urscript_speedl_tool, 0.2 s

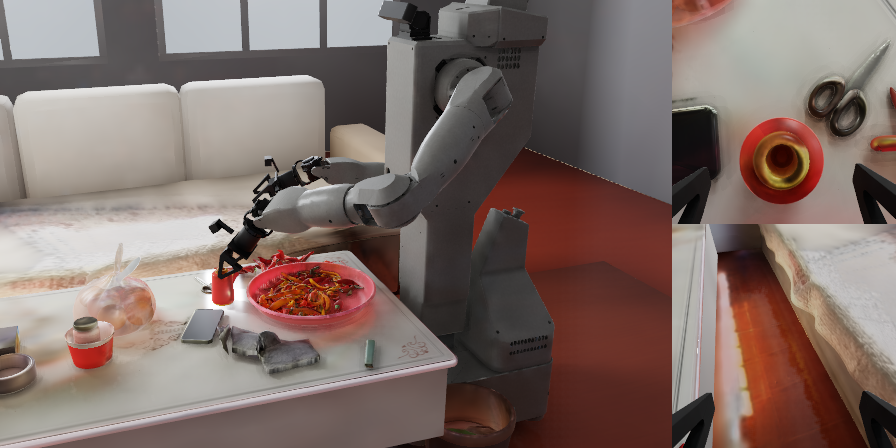R -262 702 2193, -91 42 -8, -9 0 100, 89. L -305 781 1780, -57 81 11, 17 -1 98, 88. Camera 886, 0 34 94, 100 0 0

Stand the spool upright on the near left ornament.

speedl(in_tool([0.000, 0.000, 0.000, 0.00, 0.00, 0.00]), a=5) # right
rq_move(2) # right
speedl(in_tool([-0.011, -0.006, 0.059, 0.01, 0.01, 0.00]), a=5) # left
rq_move(3) # left
